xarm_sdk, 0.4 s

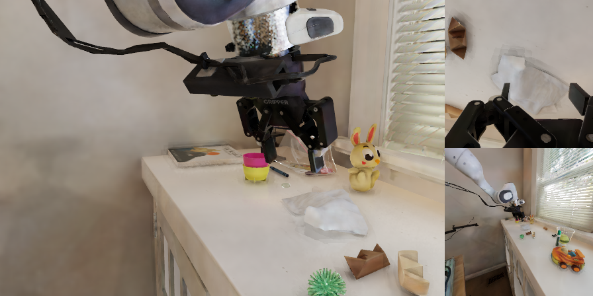R 639 -9 107, 35 1 -94, -7 100 -1, 76. Camera 217 -352 238, 63 75 -20, 77 -64 0
arm.set_servo_cartesian([638.9, -8.7, 106.9, -179.3, 20.3, -175.5])
arm.set_gripper_position(735)

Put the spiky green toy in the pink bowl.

arm.set_servo_cartesian([585.7, -58.5, 108.8, -179.8, 20.5, -174.7])
arm.set_gripper_position(738)
